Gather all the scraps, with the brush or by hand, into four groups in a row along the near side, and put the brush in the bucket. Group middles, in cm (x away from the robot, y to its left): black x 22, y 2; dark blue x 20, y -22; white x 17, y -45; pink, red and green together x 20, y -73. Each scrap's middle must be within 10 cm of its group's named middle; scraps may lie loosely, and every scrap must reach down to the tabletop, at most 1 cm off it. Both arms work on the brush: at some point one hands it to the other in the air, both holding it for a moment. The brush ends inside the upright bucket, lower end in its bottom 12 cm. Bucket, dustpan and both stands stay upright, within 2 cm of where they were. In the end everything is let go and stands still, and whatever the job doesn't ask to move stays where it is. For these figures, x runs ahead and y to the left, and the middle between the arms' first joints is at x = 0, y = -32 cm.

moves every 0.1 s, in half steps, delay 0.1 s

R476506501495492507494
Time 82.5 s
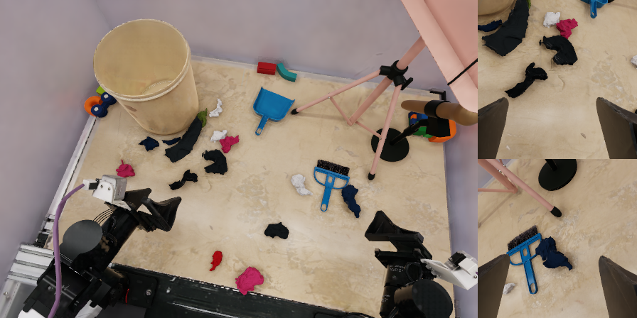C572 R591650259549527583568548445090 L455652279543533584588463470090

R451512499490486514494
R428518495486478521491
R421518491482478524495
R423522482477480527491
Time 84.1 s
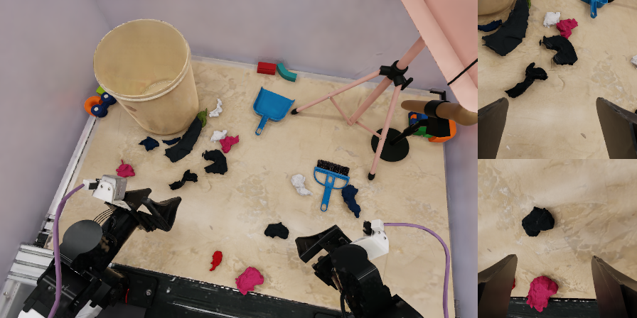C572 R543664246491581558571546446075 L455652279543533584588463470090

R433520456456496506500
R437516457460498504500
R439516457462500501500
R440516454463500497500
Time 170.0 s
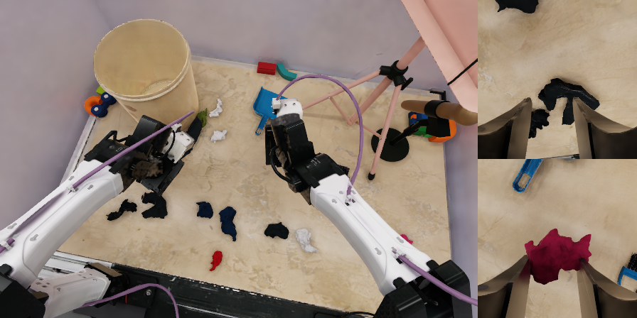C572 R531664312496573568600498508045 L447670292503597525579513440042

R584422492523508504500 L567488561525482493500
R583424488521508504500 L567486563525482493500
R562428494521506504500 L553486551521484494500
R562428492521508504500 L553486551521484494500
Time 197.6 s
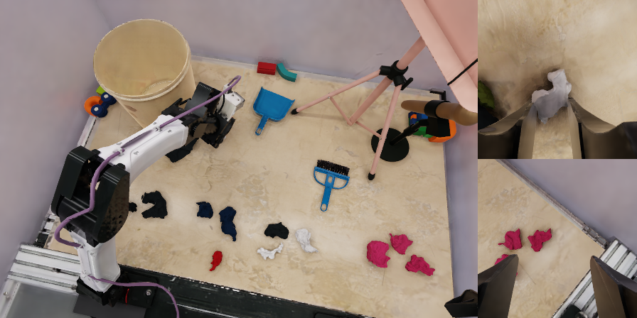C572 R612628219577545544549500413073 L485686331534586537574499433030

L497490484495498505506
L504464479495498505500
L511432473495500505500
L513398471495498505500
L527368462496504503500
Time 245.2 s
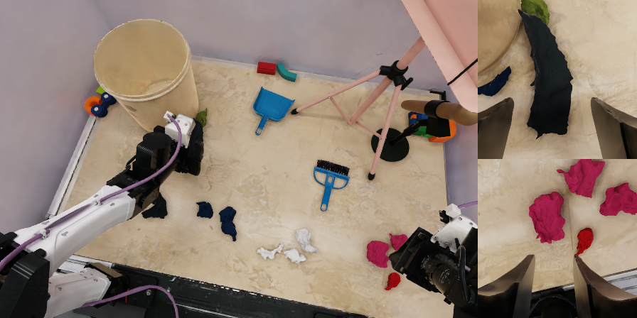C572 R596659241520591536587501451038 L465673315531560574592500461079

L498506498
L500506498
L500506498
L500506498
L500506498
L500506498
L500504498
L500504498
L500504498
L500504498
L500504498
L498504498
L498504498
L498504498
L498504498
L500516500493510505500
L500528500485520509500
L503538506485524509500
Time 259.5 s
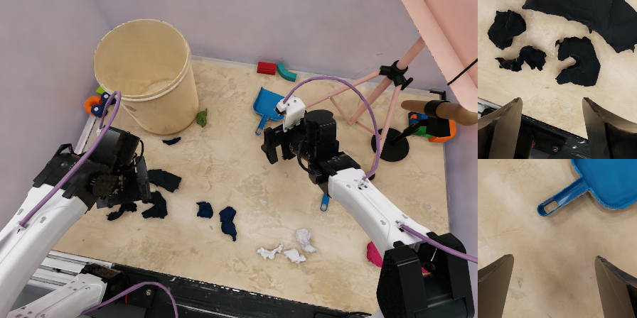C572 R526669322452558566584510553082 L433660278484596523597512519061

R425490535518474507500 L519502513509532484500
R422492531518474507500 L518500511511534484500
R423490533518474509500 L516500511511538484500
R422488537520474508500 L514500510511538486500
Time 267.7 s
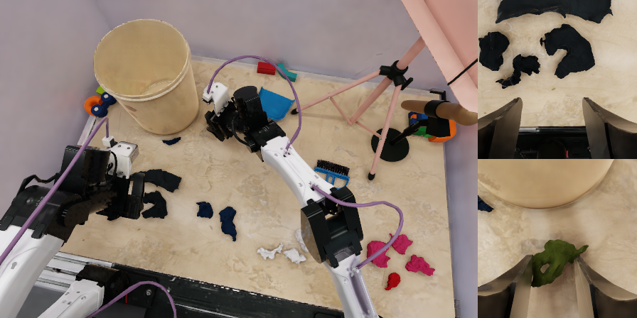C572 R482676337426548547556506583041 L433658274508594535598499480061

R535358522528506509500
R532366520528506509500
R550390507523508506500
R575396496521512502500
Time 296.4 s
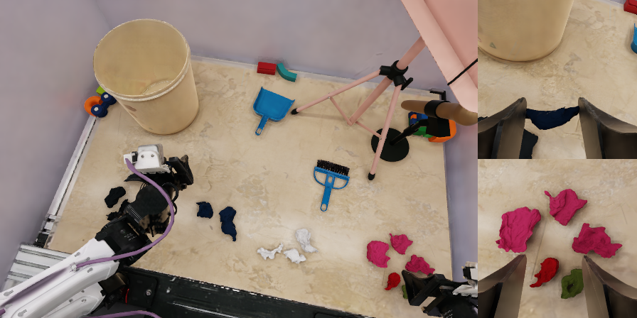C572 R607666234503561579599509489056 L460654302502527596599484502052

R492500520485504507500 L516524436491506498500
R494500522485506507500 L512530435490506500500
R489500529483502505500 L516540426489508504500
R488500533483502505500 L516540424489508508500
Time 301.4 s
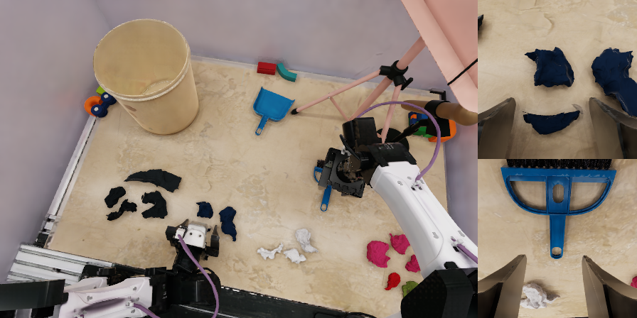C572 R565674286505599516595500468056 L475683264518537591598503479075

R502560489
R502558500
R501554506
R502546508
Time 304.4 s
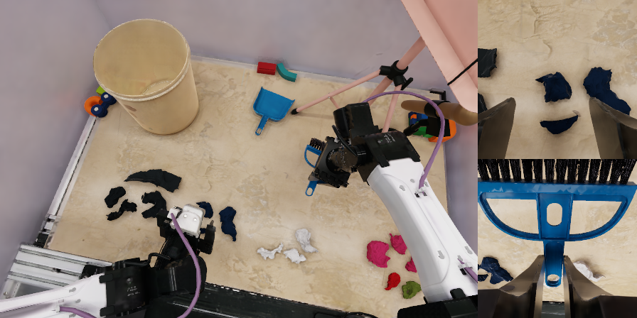C572 R549658290492597524589518457018 L475664267527548583594504467075

R404404533533520555490 L514444518500538512500
R402404533534520559490 L516442519504542511500
R408414528530516559490 L518442519509546513500
R410420527526514560490 L522440518511550514500
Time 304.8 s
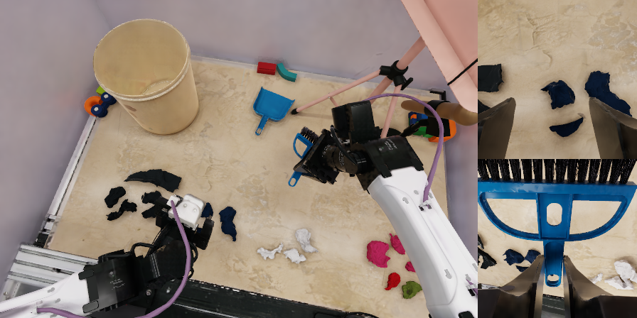C572 R539651294477591536578539451018 L474659271535551579590507456075

R413424527524510561490 L524438518515550513500
R417420526524508561490 L526434519519552513500
R421418523523504559490 L526432519525554512500
R423414521523502559490 L525432522527554511500
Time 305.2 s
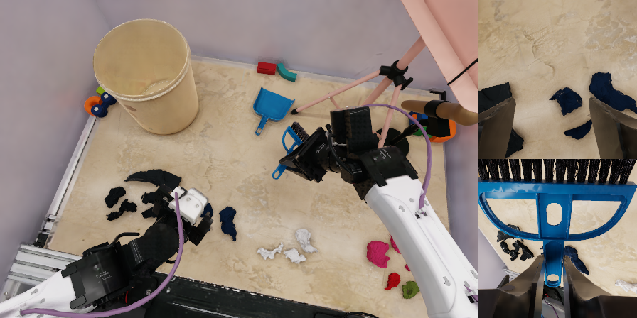C572 R530649297461582543563557448018 L475654274545552573579515441075

R425412521523498559490 L526426521532554510500
R428414518521496557490 L529420523536554507500
R430412515521494557490 L531416523540556509500
R432410515519490555490 L532412527544554506500
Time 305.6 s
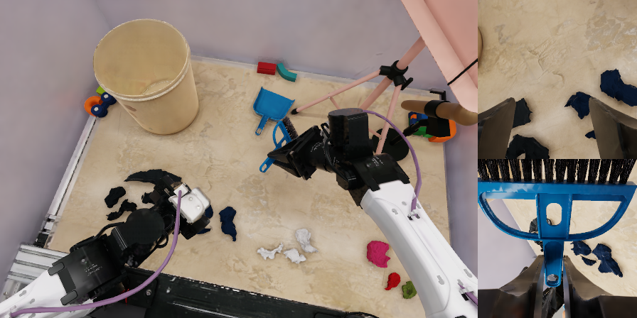C572 R522646300447570547547571448018 L474650278554551567565526428075

R431412511517488556490 L534406528548554507500
R431414511514486554490 L534404528552554506500
R432424509512482555490 L534398528554554506500
R432434507508480553490 L534398530556554506500
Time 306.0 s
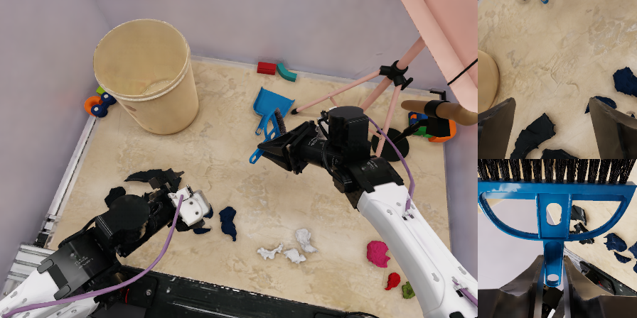C572 R515639303433555549531582451018 L475644281563547561547540421075

R432440507504476552490 L534398530556554508500
R434440505502474551490 L534398530558554507500
R431434503502470551490 L532398529559552509500
R431424503503468550490 L532396529560552507500
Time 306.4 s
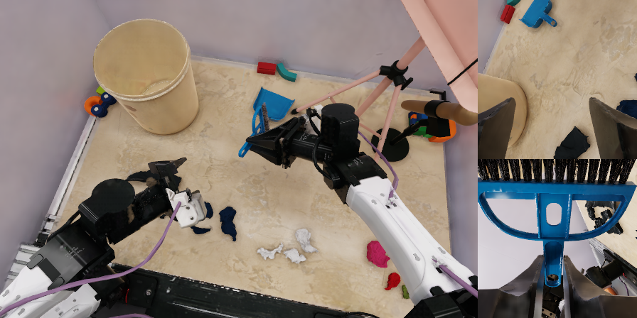C572 R508637305420542544516585450018 L476636286572542556528556422075

R432412505505466548490 L529398525558548507500
R438408504506466544490 L528408521554544506500
R447410498508468539490 L527416515547540503500
R460422491508472531490 L524428510539532501500
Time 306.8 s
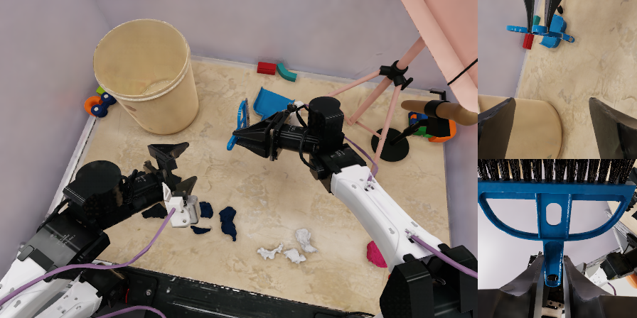C572 R499634308410528535506585447018 L477628291579536550511571431075

R465432488509474525490 L522434508535528500500
R469438490508476521490 L520440506530524498500
R472442491508478519490 L518440507528522499500
R471446489508478519490 L516442509528520499500
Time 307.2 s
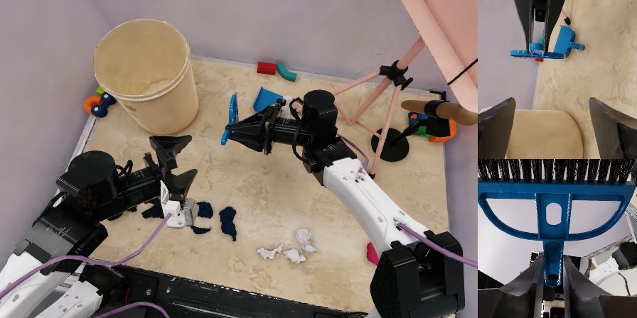C572 R496630309406519528501584446018 L479624292583533545503578437075

R473448487507478517490 L514444508526520499500
R473450489507478517490 L513446506524518499500
R479452486509482513490 L513454504520516498500
R485454485510484510490 L512460500518514497500
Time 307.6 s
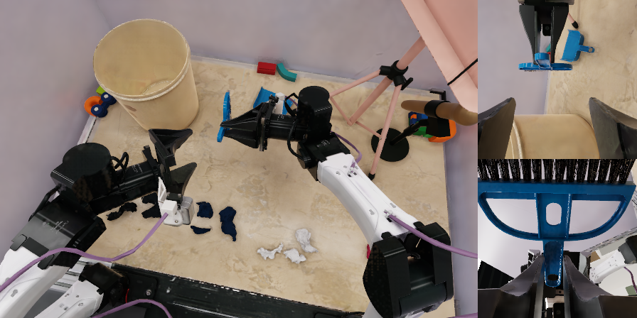C572 R493628310404515523500583445018 L479620294584531544499582443075

R489458484510488508490 L510468498514512497500
R491458485512488508490 L510468498512510498500
R489460486512490508490 L510470498511508496500
R491462485511490506490 L510470498511508496500
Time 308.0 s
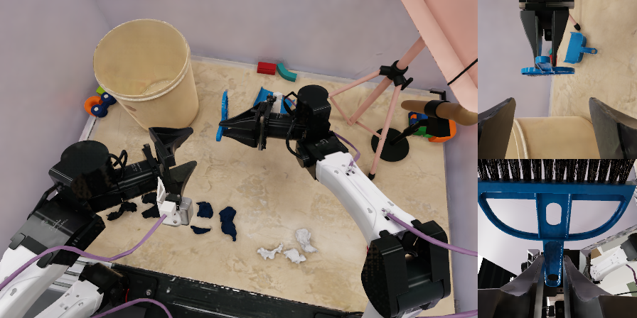C572 R492627310403514521499583444018 L480619294585531542498583444075

R491466487511490506490 L507472497509506496500
R494476491507492505490 L506474499509504496500
R499486494505496503490 L504480501507502497500
L502488502
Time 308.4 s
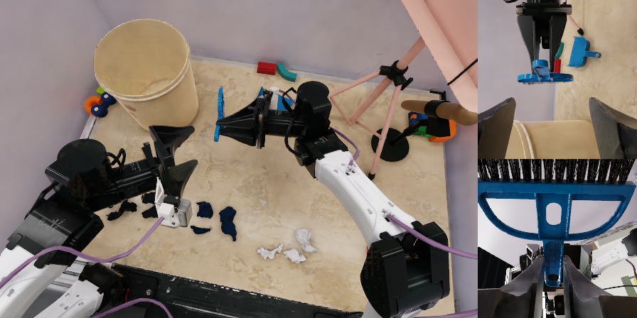C572 R491623308402510517499586448018 L480617294587529541497585447075

L500494502
R500504502
R500504502
R500504502
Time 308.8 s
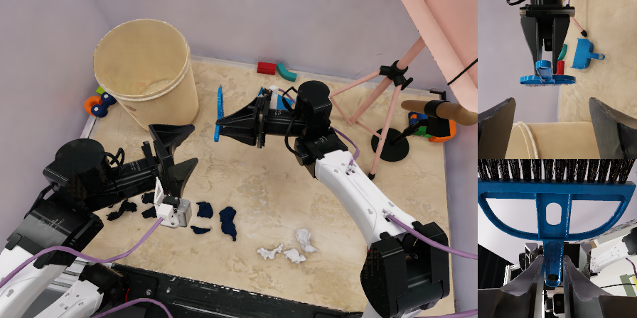C572 R491622308402509517499586449018 L481616294587527541497586448075

R500504502
R500504502
R500504502
R500504502
R500504502
R500504502
R500504502
R500504502
R500504502
R500504500
hold
L510502508
L519500517
L531500523
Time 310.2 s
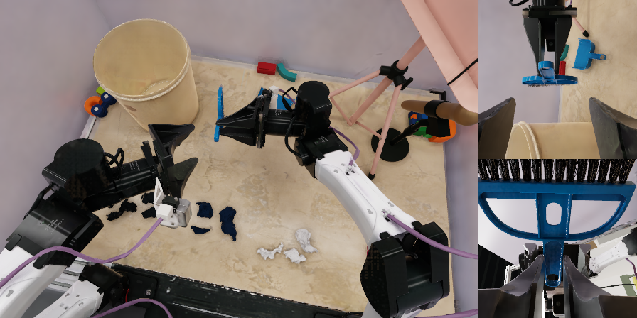C572 R491622308402509517499586449018 L481615294587527541498586449075

L538498529500500502500
L542492527
L539488525
L532488520
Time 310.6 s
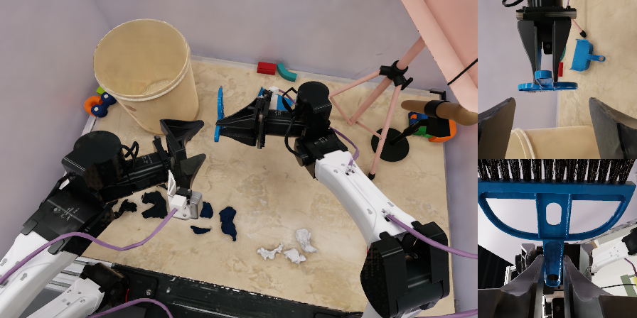C572 R491623308402509517499586449018 L485618298587529540496585448075

L528490517
L525488516
L525486516
L523486512
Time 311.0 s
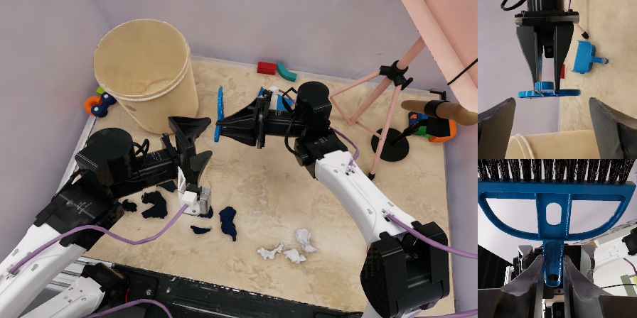C572 R491623308402509517499586449018 L488618299587529541495586449075

L523488512
L525490512
L522490510
L518490509
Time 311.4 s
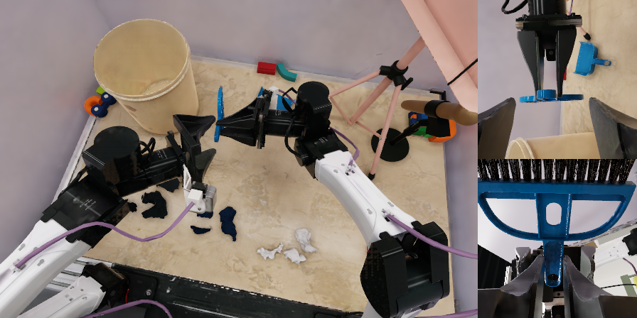C572 R491623308402509517499586449018 L490619300587529541495586450075

L512486508
L511486506499498496460
L509488504499498496460
L506496501500498498460
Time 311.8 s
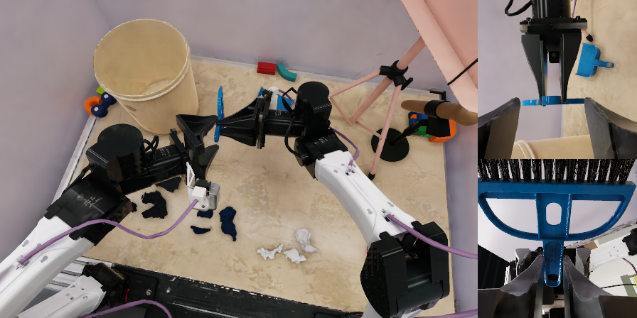C572 R491623308402509517499586448018 L492617301587528541496586450052

L502500500498498500462
L500502500498500500466
L500494502502500500482
L500494502504500499483
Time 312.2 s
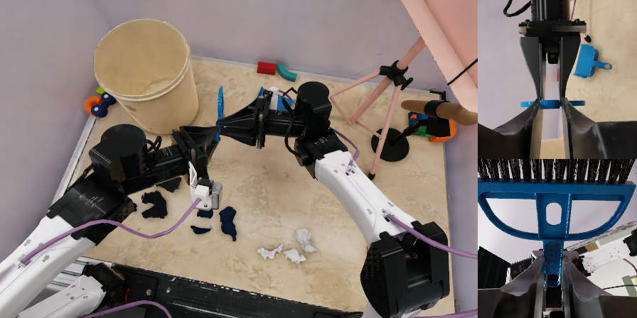C572 R491623308402510518499585448018 L492618301586529542496585448018

L500494502504500499483
L500494502
L500494502
L500494502
L500494502
L500494502
L500494502
L500494502
L500494502
L500494502
L500494502
L500494502
L500494502
L500494502
L500494502
L500494502
L500494502
L500494502
L500494500
L500494502
L500494502
L500496500
L500496500
L500496500
L500496500
L500496500
R500498500500500500533 L500496500
R500500500500500500533 L500496500
R500500500500500500530 L500496500
L498516492491502504490
L498518492491502504490
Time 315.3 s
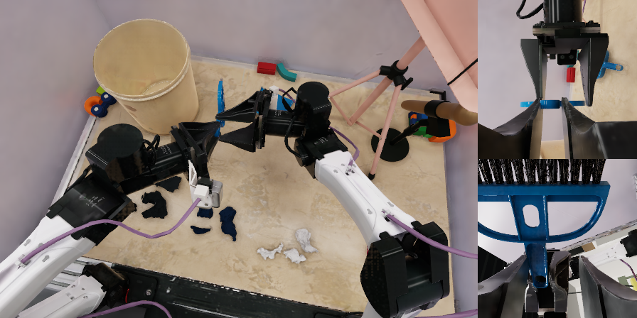C572 R491623308402510517500587450050 L492615303587525543499588453018

L498518492491502504490
L498518492491502504490
R530496496 L498518492491502504490
R559492491 L498518492491502504490
R563492490 L498518492491502504490
R580492483502506498500 L497512496494500503490
R590492479511512494500 L498510498
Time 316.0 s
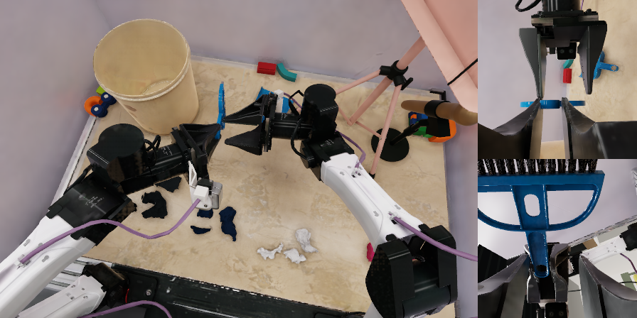C572 R496623307402510517500585447050 L493616302587526542497587451018

R567496477511510494500 L498510498
R565498475516514489500 L487490507494496501490
R560504474520518486500 L474470515494494499490
R571522466520524478500 L462444526487486494490
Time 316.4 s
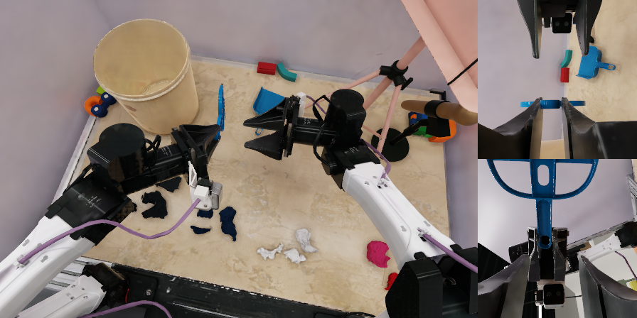C572 R506622303403512522500587451050 L492616302587528542496586450018

R579526467521530474500 L453434533482478491490
R562518486520526478500 L468462522480482492490
R561524486519526474500 L468474522474480491490
R560536484519526470500 L465486529466476492490
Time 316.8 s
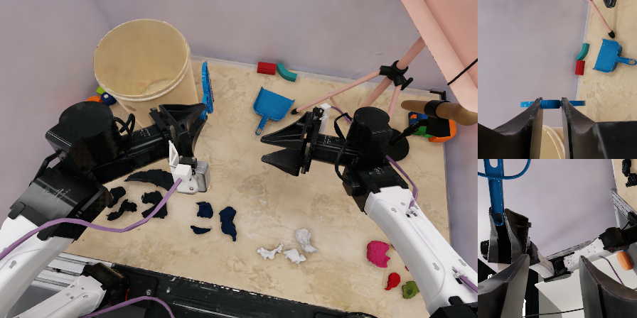C572 R515623296407518532503591459050 L487602306584524548505586449018

R572550472517530462500 L455474539463468489490
R581548468520532457500 L450460546465464486490
R581544468522532453500 L449468544464462484490
R579546467521528451500 L450478546462460483490
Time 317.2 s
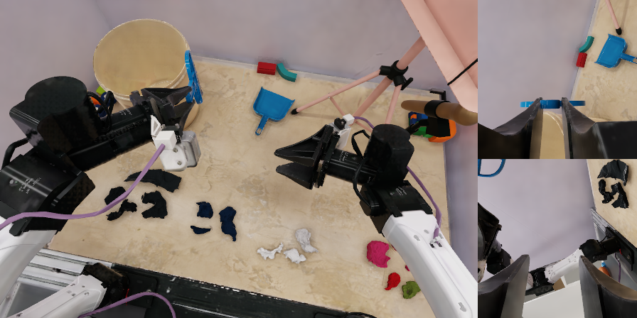C572 R525627289416529546514594468050 L480592311579524557518579441018

R578554469515526448500 L451486550460460483490
R578560469510524447500 L449486553462460481490
R575562467508522446500 L447486555464460480490
R577564465506520444500 L449488554466460480490
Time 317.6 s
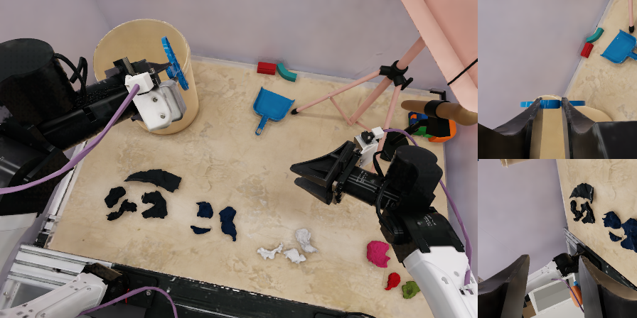C572 R533630284427539556529592474050 L474586317572525565533570436018

R578564463503518440500 L451492554467460478490
R580562460501516439500 L452494556467460478490
R582566458496512438500 L450498560469460475490
R583568454492510438500 L449498565471460475490
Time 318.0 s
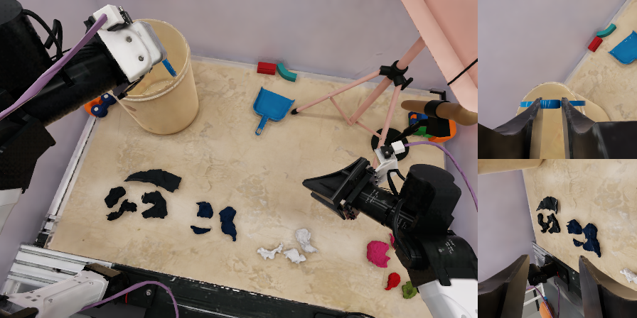C572 R541634277442552563549584476050 L467580324563526573550559436018

R586570451490508437500 L450502569472458473490
R586568449488506435500 L450506571472458473490
R588566447484504436500 L449510575474458470490
R588564447482500436500 L448514579474456468490
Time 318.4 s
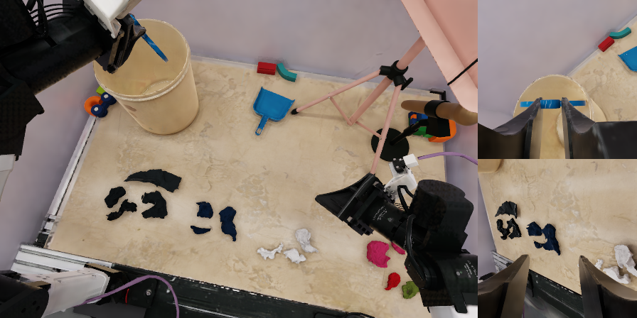C572 R550639270459565563569568475050 L461577333552527581567546441018

R591564444478498437500 L447520583476456468490
R591560444478496437500 L449524585478456468490
R592554440476492439500 L451528585479456467490
R594552439474490440500 L449530585481456467490
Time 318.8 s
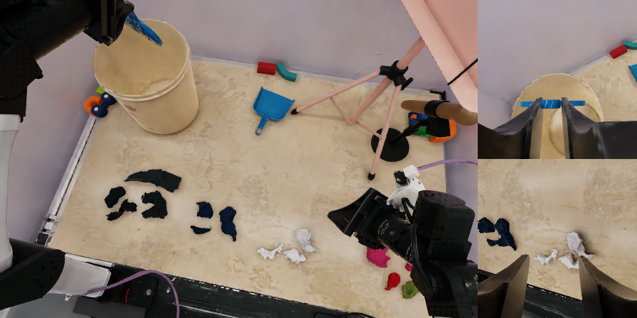C572 R560646263475578557585546473050 L454576345541528587582531452018

R594550437473488444500 L449538585483456467490
R590550438471488446500 L447546587485456466490
R575544447473490456500 L457544571488464472490
R577546443472488459500 L463548564491466473490
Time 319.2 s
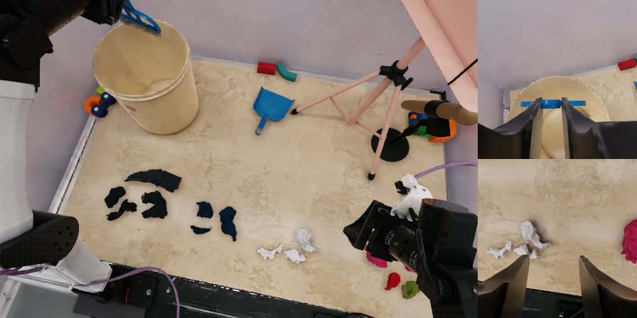C572 R570651255491587549594523476050 L449581356529530591592516465018

R580546438470486459500 L470546557497468474490
R568538450474490468500 L477546549501470475490
R548528464481494477500 L482556546500472480490
R529516480487498484500 L484560536497478486490
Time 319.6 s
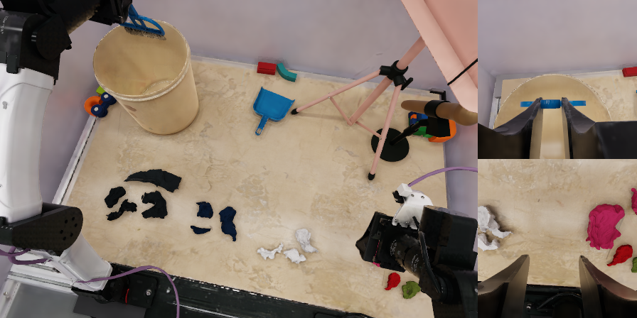C572 R578656249501591540598507481050 L446592363521535592597506476018

R522514486490500490500 L487548527500484490490
R518512488490504492500 L490542524501488494490
R518512488492504491500 L492558524497490496490
R514512489493504493500 L492562524495492497490
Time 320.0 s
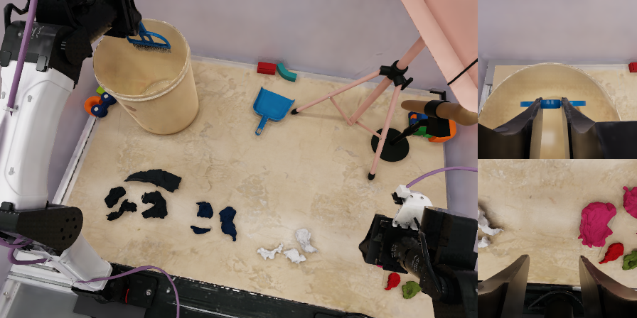C572 R579656248504592539598503483050 L445603366517540590598502481018

R511510492493504495500 L492554524498492498490
R506506497 L494568523494492499490
R502504500 L493582530492492500490
L493580530490492500490
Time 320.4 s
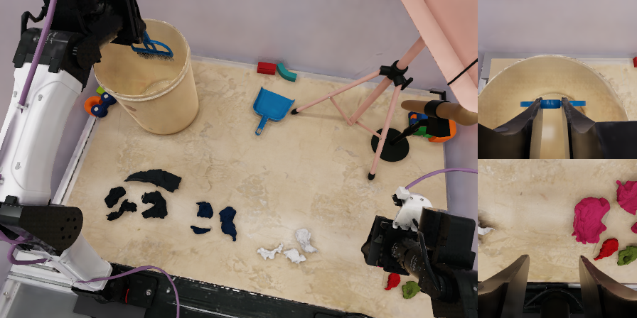C572 R581657247507593536598500481050 L445610366516543589598501482018

L494598532486494501490
L496608531484494501490
L495594527486494501490
L495600527486494501490
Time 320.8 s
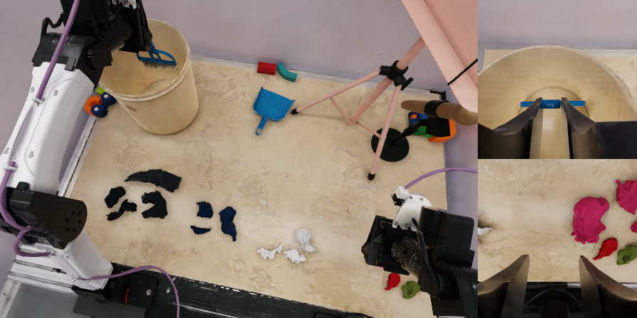C572 R581658247507593536598500481050 L446620369515549586598501482018

L495604527486494501490
L494592523488492500490
L494598523486492501490
L492594524486492501490
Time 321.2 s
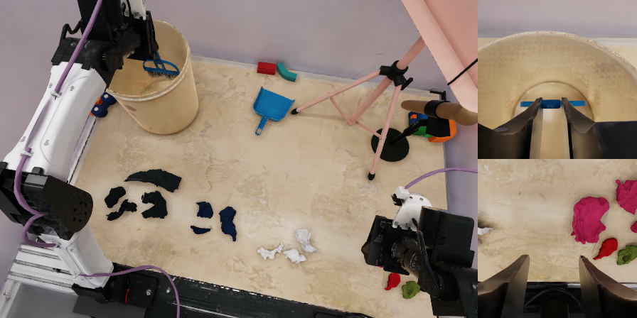C572 R581658247507593536598500481050 L446631371515555582598501482018

L494590522488494500490
L494572520490494500490
L493558518494494499490
L493550516496494501490
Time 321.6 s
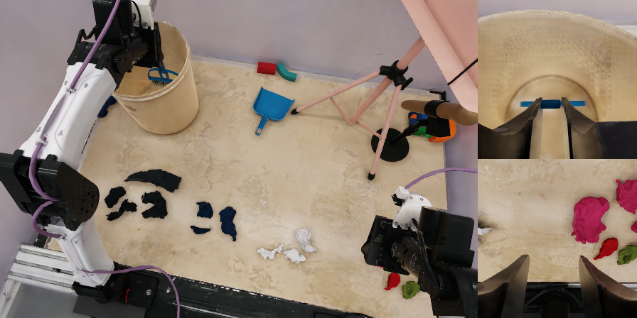C572 R581658247507593536598500481050 L446641372514561578598500482018

L491546516496494501490
L491544516496492501490
L491544516496494501490
L493538516498494500490
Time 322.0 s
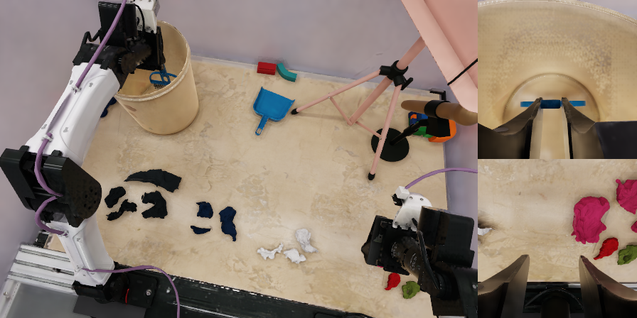C572 R581658247507593536598500481050 L446646373514563576598500482018

L493534516498494500490
L493530516498494500490
L493530516498494500490
L493526516500494500525
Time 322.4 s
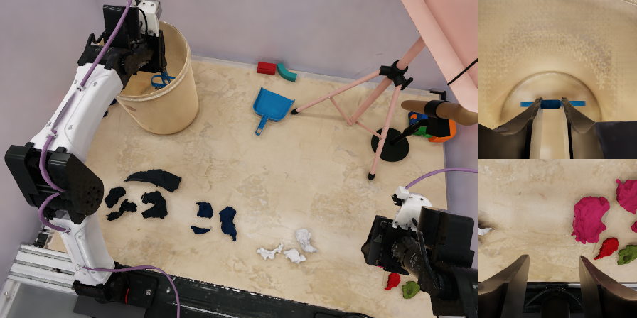C572 R581658247507593535598500481050 L446649373514565575598500482018

L492520512500494500525
L492514512502494500523
L492514512502494500500
L492514512502494500500
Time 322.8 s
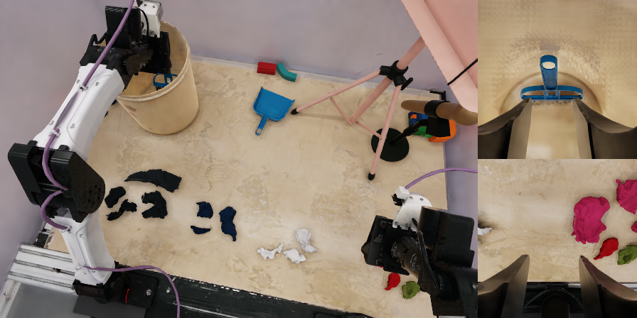C572 R581658247507593535598500481050 L446650373513566574598500482041

L492512512502494500500
L492514510502494500500
L493514507
L493512503
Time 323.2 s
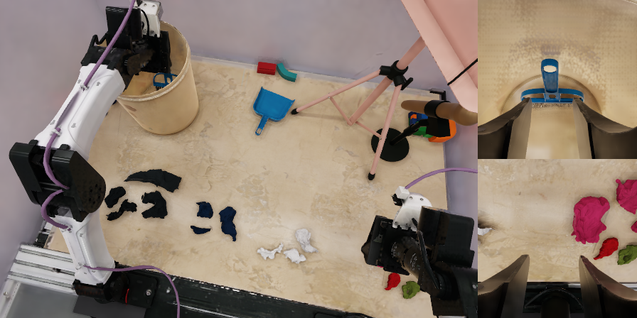C572 R581658247507593535598500481050 L446650375513564575599500483041

L494510499
L495510497
L499512494
L501512494
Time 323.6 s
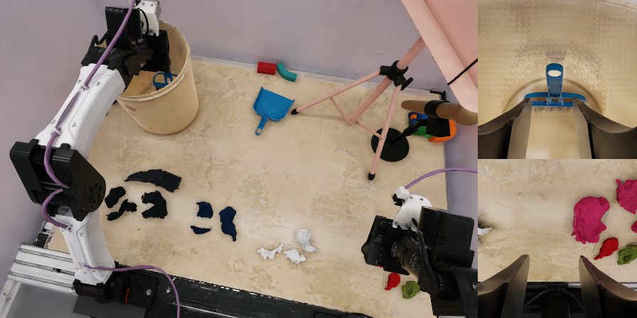C572 R581658247507593535598500481050 L445650376512564576599500485041

L501508496
L502502498
hold
hold
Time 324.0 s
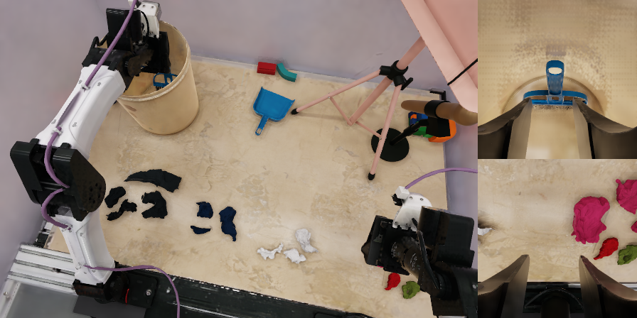C572 R581658247507593535598500481050 L445652375511564576599500485041

L501484496502500500500
L502466491504500499500
L501434485510500498500
L500402480518500497500
L499366474524500495500
L498330470532500496500
L500342478530500496500
L499344474530500496500
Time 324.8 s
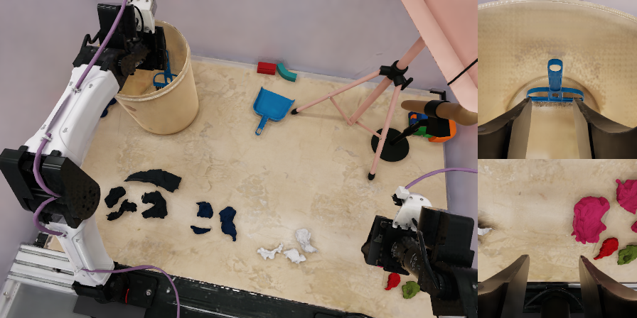C572 R581658247507593535598500481050 L445642373512560579599500485041

L499352474528500497500
L496354460524500495500
L494342446524500495500
L495358450520500496500
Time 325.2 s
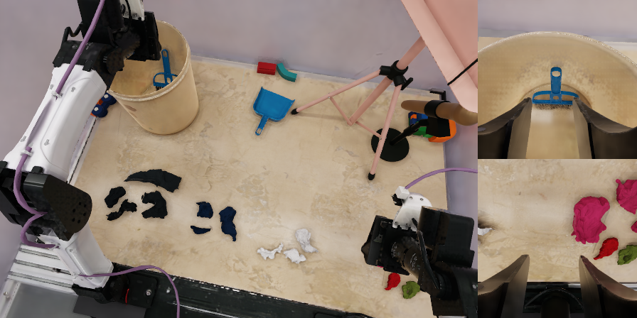C572 R581658247507593535598500481050 L444629371512553584599500485041

L494372438520502496500
L494394428516502497500
L492422416512502498500
L491436412510500498500
